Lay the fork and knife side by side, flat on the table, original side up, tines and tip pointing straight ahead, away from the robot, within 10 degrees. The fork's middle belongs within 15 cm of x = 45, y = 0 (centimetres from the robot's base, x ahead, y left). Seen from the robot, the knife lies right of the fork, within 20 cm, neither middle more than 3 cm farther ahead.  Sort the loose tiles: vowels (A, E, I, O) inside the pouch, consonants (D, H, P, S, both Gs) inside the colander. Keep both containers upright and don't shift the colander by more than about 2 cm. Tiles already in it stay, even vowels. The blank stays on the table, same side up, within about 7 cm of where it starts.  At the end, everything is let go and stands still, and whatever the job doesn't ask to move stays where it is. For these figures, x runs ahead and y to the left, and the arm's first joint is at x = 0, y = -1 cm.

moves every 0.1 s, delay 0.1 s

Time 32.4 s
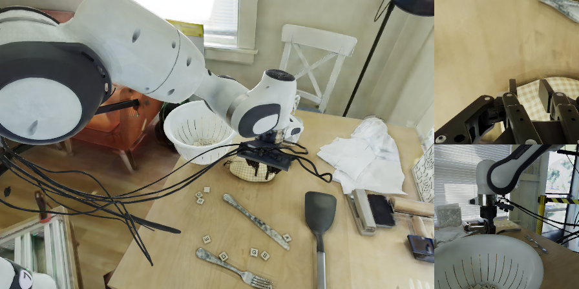C544 R532654371498600497412500548030e443530320

R485494456502533498500
R485495456502533498500
R485496456501533498500
R485497456501533498500
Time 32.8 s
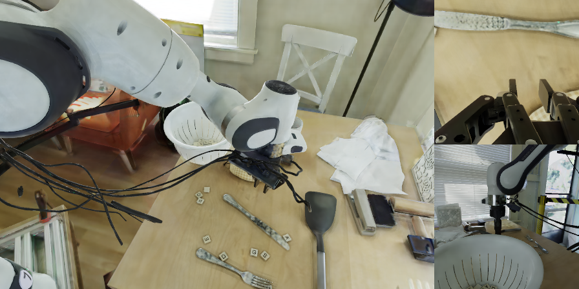C544 R530654361498600498427500568030e441526318

R485497457502533498500
R486498458502533498500
R486498458502533498500
R486498459501533498500
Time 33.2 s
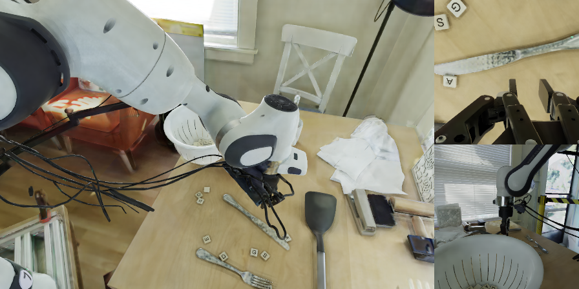C544 R528656347498600498452501588030e439522315

R486498459501533498500
R486497459501533498500
R486497459502533498500
R486497460502532498500
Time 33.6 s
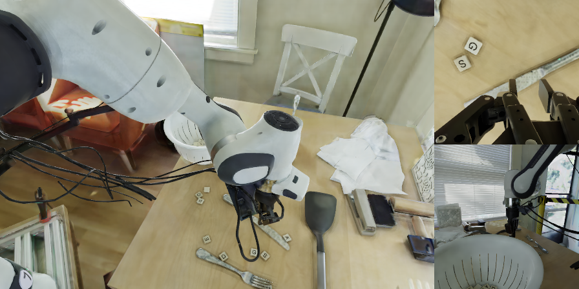C544 R526658337497600498476501597030e438520313

R488495470502525498500
R489495474501523498500
R490495478501521498500
R491495479501520498500
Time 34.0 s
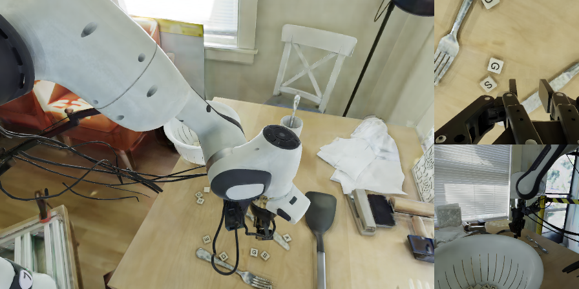C544 R524659329497600498497502600030e437518311

R491495480502518498500
R492494485502514498500
R492493487502513498500
R493493487501512498500
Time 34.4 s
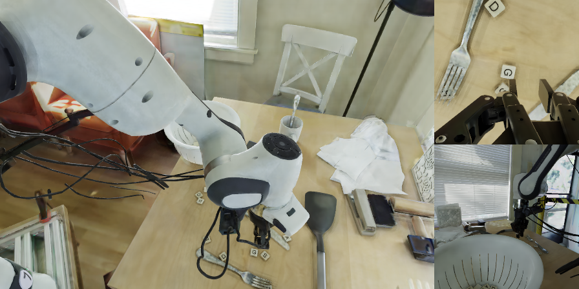C544 R523660324497600499509502600030e437518310

R493494486501512497500
R493494486501513497500
R493494486501513498500
R493494489501511498500
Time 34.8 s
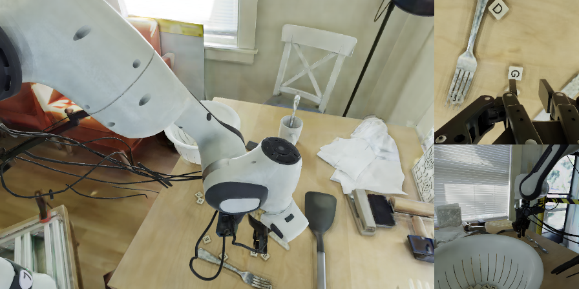C544 R522660321497600499517502598030e437518310

R494493492502509498500
R494493494502507498500
R494492495502506498500
R495492495501506498500
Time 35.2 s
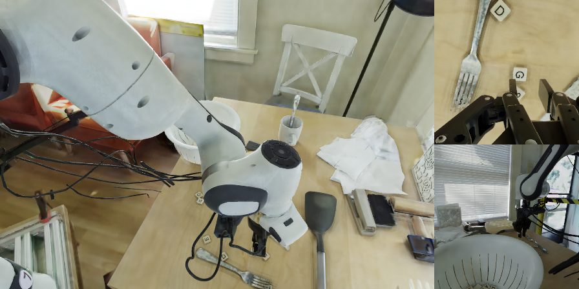C544 R522660320497600499520502598030e436517310

R495492495501506498500
R495493496501505498500
R495495498501503499500
R497497500
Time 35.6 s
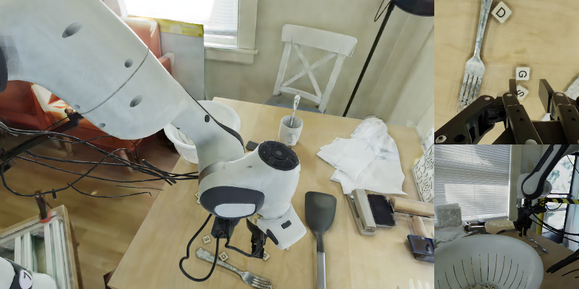C544 R521658319499600500524500597030e435516309

hold
hold
R502502500
R502502500
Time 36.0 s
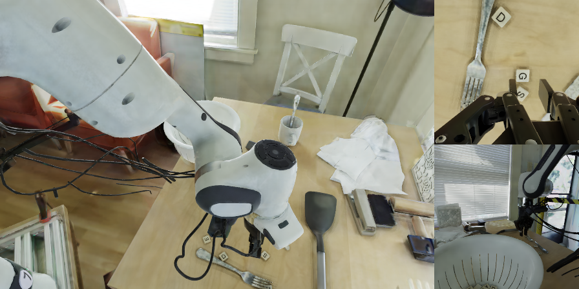C544 R520658319499600500525500597030e434515309

R502502499
R502502499
R502502500
R502502500
R502502500
R502502500
R502511500
R502518500
R502522500
R502523501
R503518503
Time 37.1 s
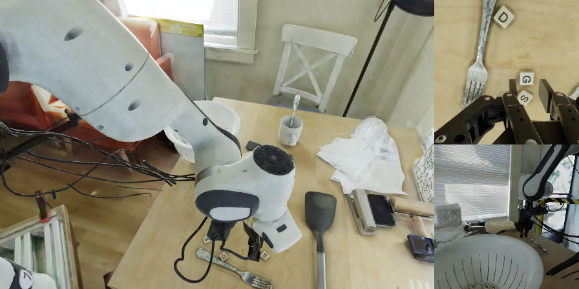C544 R520662318499600499526501597030e436517310

R504514504
R504512504
R504511504
R503511503
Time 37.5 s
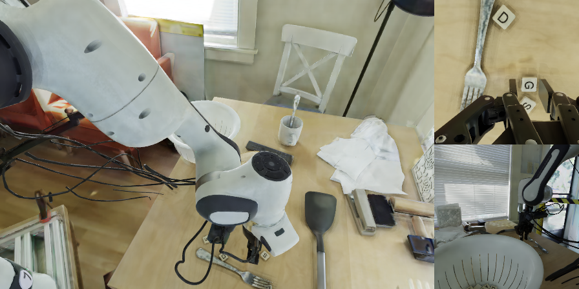C544 R520666318499600499526502596030e438519311

R503510503
R504510503
R504507503
R504505503
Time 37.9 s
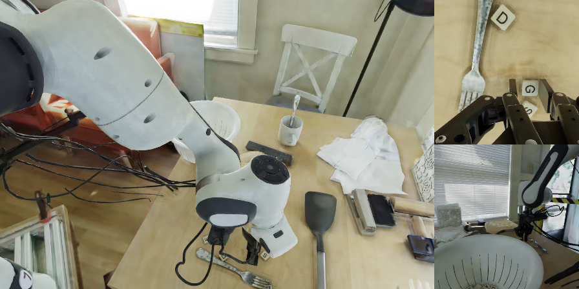C544 R520668318499600498527502596030e439521312

R504503503
R503502503
R503501503
R502501502
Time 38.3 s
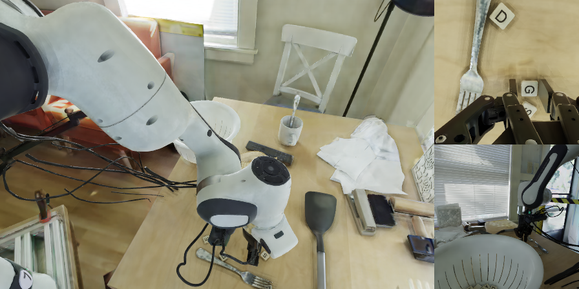C544 R520669319499600499526501597030e440521312

R502501501
hold
hold
hold
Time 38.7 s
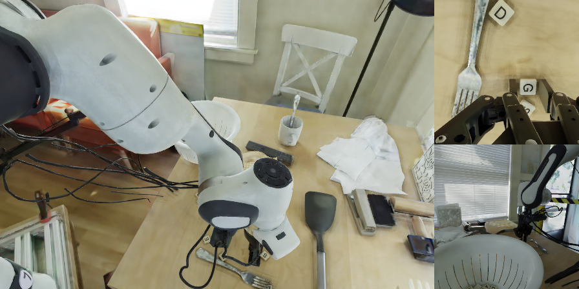C544 R521669319499600500525500597030e440521311

hold
hold
R499500500500501500470
R499500500500501500470
R499500500500501500474
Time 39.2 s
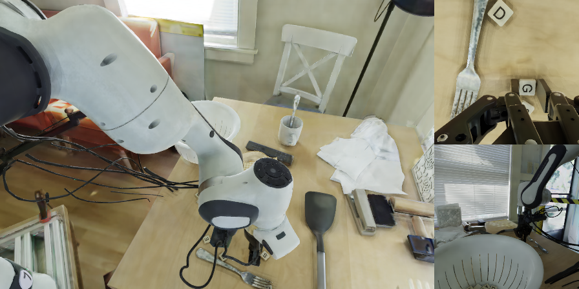C544 R521669319499600500525500597022e440521311

R499500500499500500483
R499500500499500500484
R499500500499500500484
R499494501
R499488502
R494470515
R488453528
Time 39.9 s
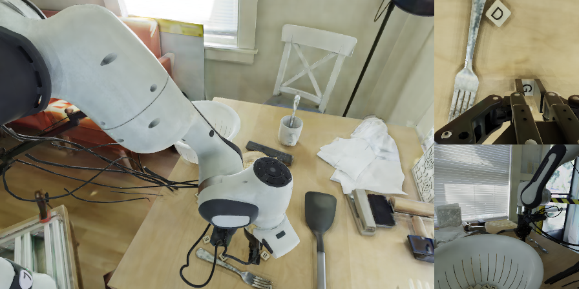C544 R521668321499600501524500597017e438520312

R480442543
R473438551
R468441554
R465445552
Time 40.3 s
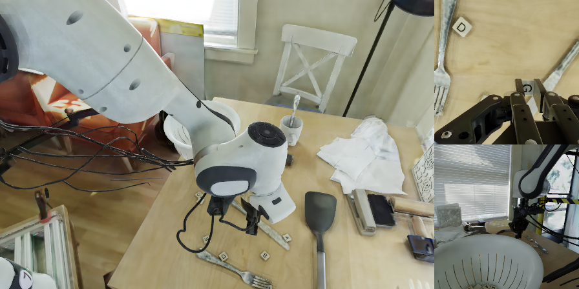C544 R519656335500600502523498597017e432515314

R465448550498502501490
R466449548498502501490
R468450547497502501490
R470450548497502501490
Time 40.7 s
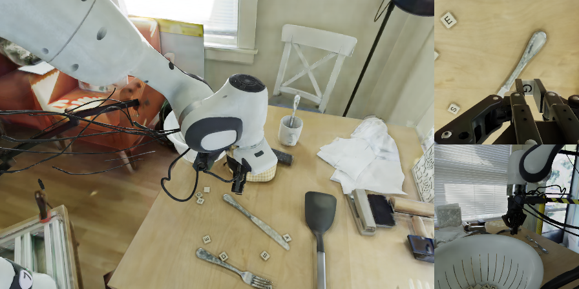C544 R511642355500600502523498597017e422509315

R474458544497503501490
R478466539497503501490
R480473534497502501490
R486481523497502500490
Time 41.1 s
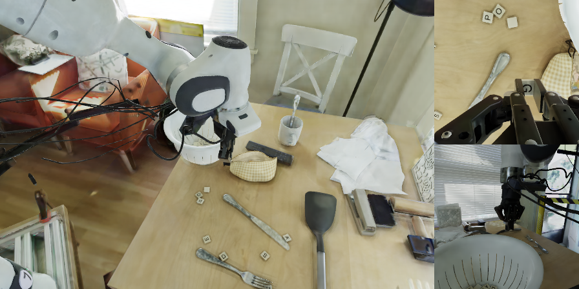C544 R504630372499600503524497597017e416507315

R486484524496502500490
R485486527496502500490
R484486533496502500490
R488489526496502500490
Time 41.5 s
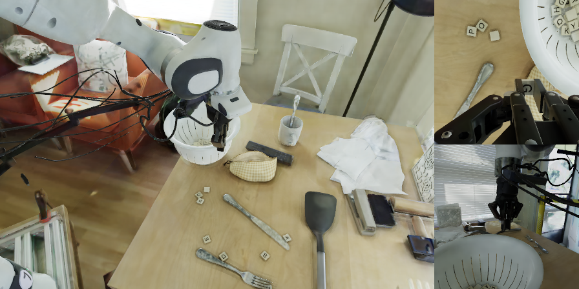C544 R500626382499600503524497597017e415507317

R489498527496502500490
R490505529496502500490
R490510531496502500490
R490519532496502500490
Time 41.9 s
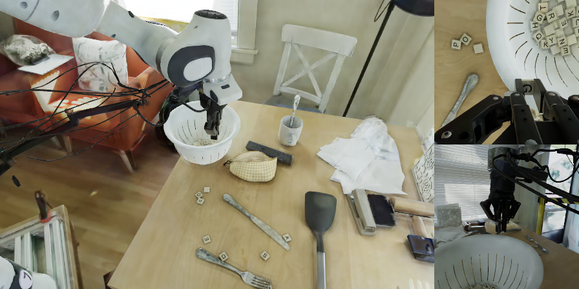C544 R495625392499600503524497597017e414508321

R492527531496502500490
R493533531496502500490
R498526523497502499490
R500530521498502499490
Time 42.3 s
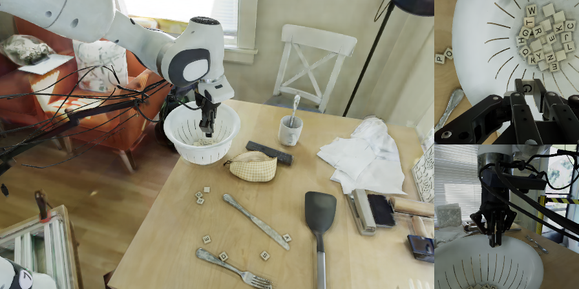C544 R491634403498600501523500597017e416513328

R501533520499503499490
R500536520499503499490
R500532518
R500530516
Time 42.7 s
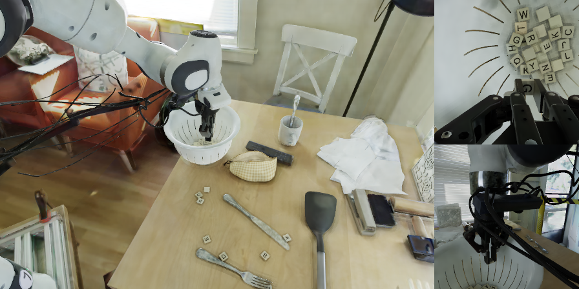C544 R490643407499600500523500597017e418518333

R500526513
R501521511
R501518509
R502515507
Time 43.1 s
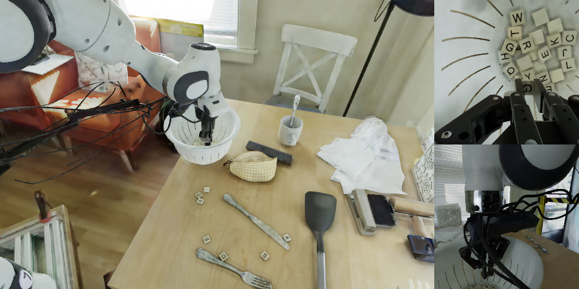C544 R489651410499600500523501597017e420523337

R501512506
R501510505
R501509505
R501507505
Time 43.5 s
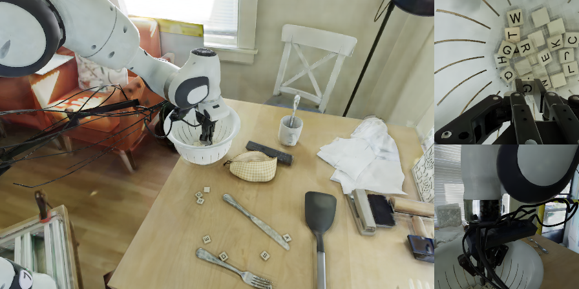C544 R490655411499600500523501597017e421525339

R501507504
R501508504
R501506503
R501503503
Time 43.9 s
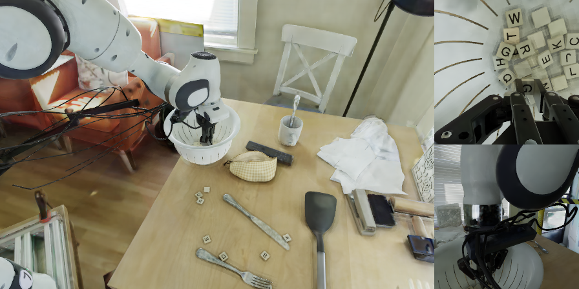C544 R490657411499600500523501597017e422526340

R501501503500502500514
R501500503500502500514
R501499503500502500514
R501500503500503500505
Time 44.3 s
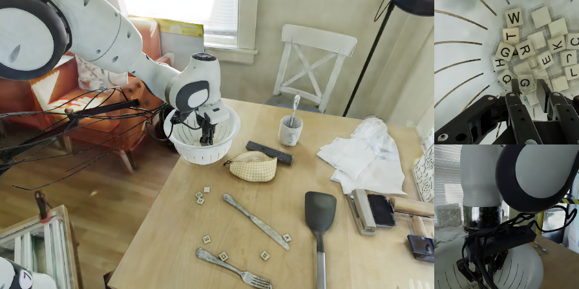C544 R490658411499600500523501597031e422527340

R500500502
hold
hold
hold
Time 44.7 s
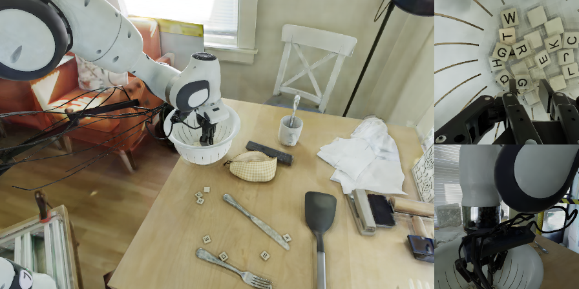C544 R490658412499600500525500597030e422527340

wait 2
R500494498
R499488498
R498465489500496500500
R496444480500493500500
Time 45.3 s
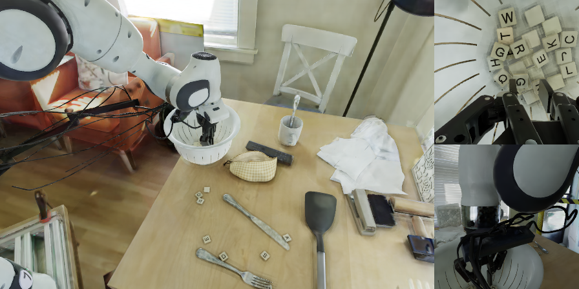C544 R490657413500600500526500597030e422526340

R493427466499489500500
R493439465499490500500
R490439455498488500500
R489447445498486500500
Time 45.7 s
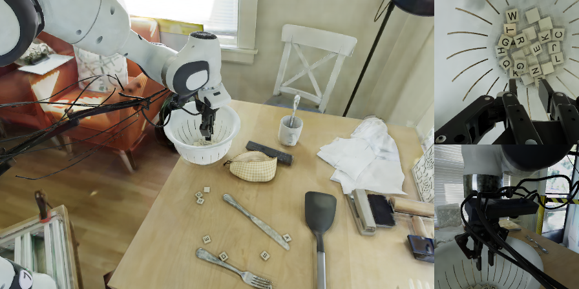C544 R490641410499600502521499598030e418518333

R489449435498484500500
R490460430498484500500
R491472429499485500500
R490482431499486500500
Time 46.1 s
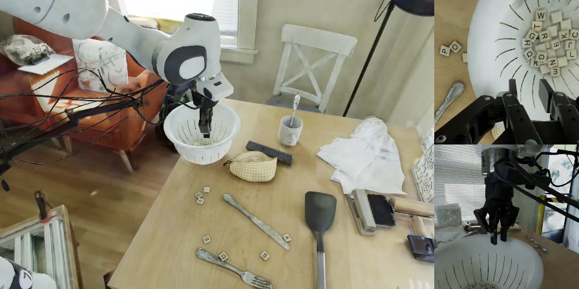C544 R490627395499600501509499600030e413508321

R491494433499487500500
R493502436499487499500
R495506439499487498500
R495506451500489498500
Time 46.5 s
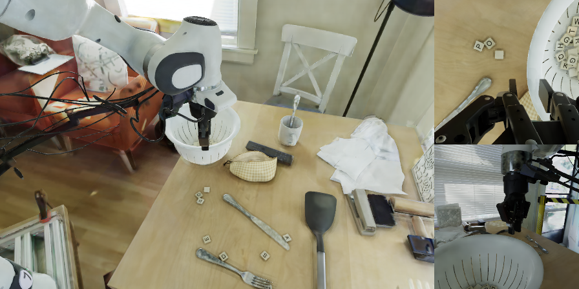C544 R489627380497600500501500600030e411503313

R495509453500489498500
R496511452501488498500
R497514448501487497500
R498511456500489497500
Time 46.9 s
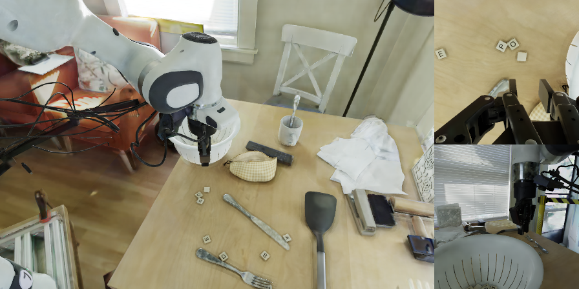C544 R489631368497600500494500600030e410502309

R497514456500489498500
R496517458500488498500
R497521454501487498500
R497517461501489498500
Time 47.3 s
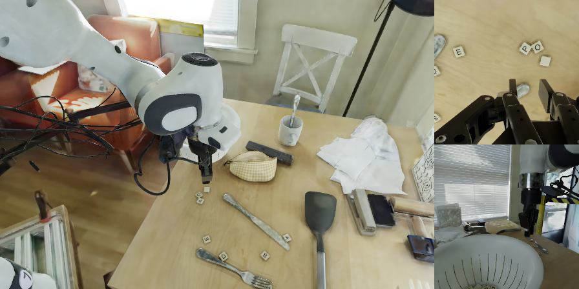C544 R489636357497600499486501599030e410501307

R497520461501489498500
R497523463501489498500
R497528461501488498500
R497525467501490499500
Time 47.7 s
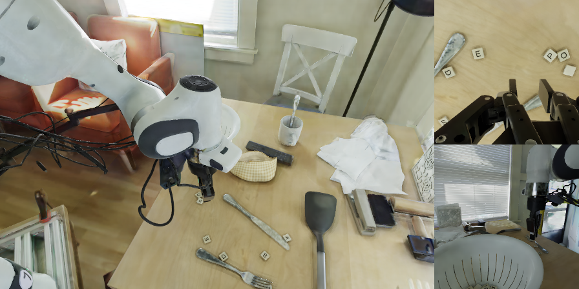C544 R489643347498600499479501598030e411501305

R498525469501490499500
R499523472501491499500
R499522474501491499500
R499519476501492499500
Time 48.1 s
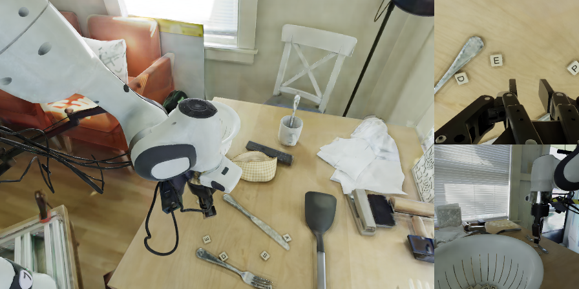C544 R489651338498600499471501596030e415503306

R498513483501493499500
R498511486501494499500
R498509488501494499500
R498508488501494499500
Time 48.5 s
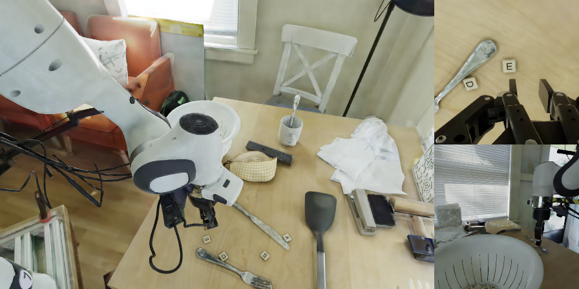C544 R489655334498600499468501595030e417504307

R498508488501495499500
R497508488501495499500
R497508489501495499500
R497508489501495499500
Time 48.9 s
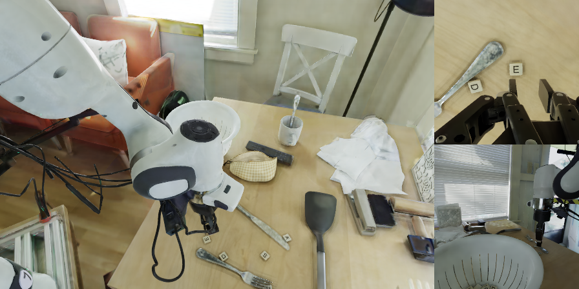C544 R489657331498600498467501594030e418504307

R497506492501495499500
R497504494502496499500
R497502496502496499500
R497501497502496499500
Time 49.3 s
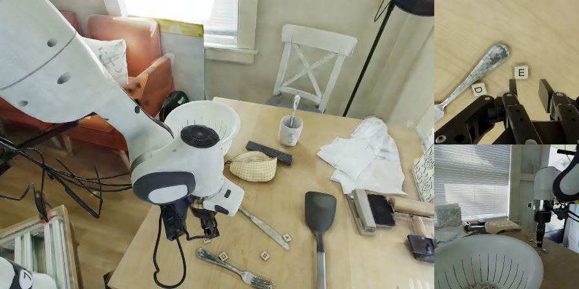C544 R489658330498600498466501594030e419505307

R497501497501496499500
R496501497501496499500
R496501497501497499500
R497500498
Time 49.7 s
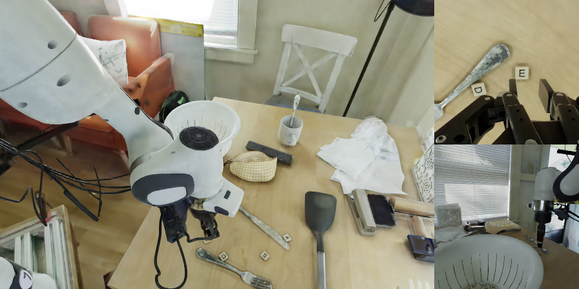C544 R489658330499600499464500593030e419505307

R498499499
R499497500
R500497501
R500497501
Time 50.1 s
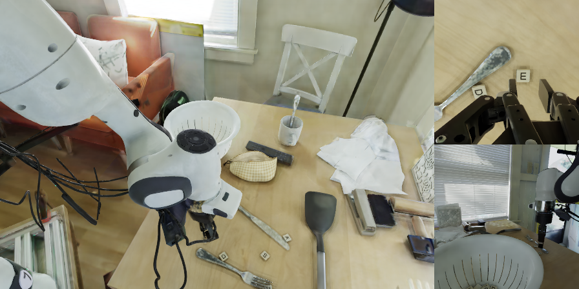C544 R488659329499600499462500593030e419505307

R500497501
R500497500
R499498500
hold
hold
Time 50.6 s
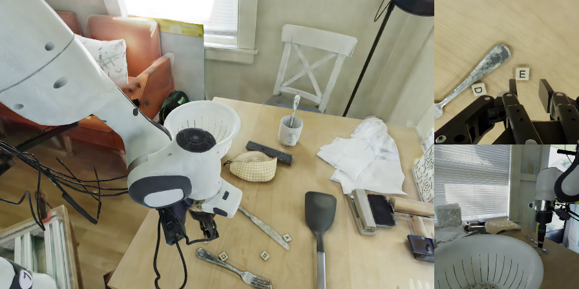C544 R488658329500600500462500593030e419505306

hold
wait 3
R500509500
R500516500
R500521500
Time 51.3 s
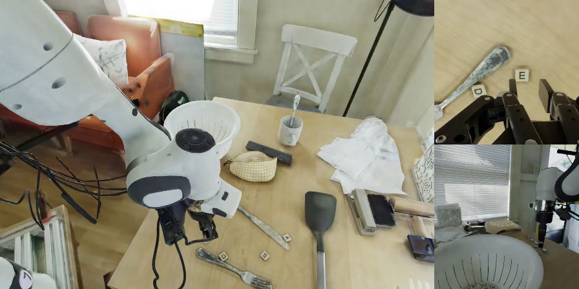C544 R487659329499600500463499593030e419505307

R502524500499498500500
R504523499
R505521500
R507519501
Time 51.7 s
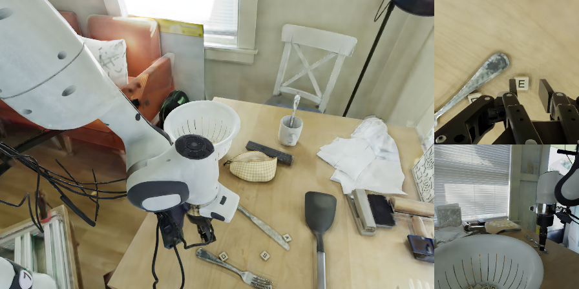C544 R486663329498600500462499592030e422506308

R508518501
R508518502
R509518502
R509517502
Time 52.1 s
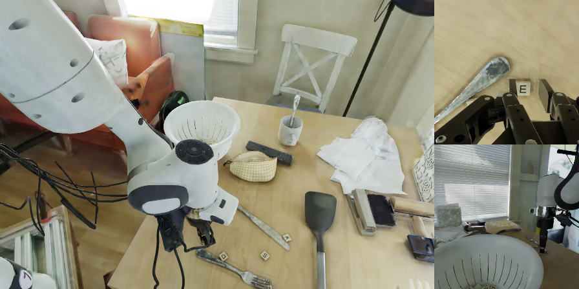C544 R486665329498600500462499592030e423508309

R509514502
R509512502
R508510502
R508509502
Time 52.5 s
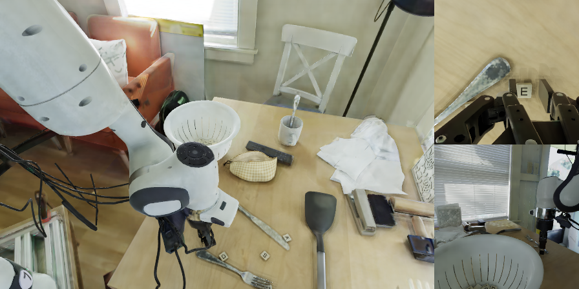C544 R486667329498600500462499592030e425509310

R508509502
R508509502
R507508501
R505506501
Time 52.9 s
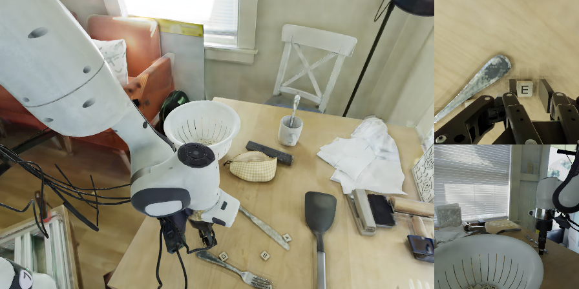C544 R487668329499600500461500592030e426510310

R503504501
R501501501
hold
R499498500
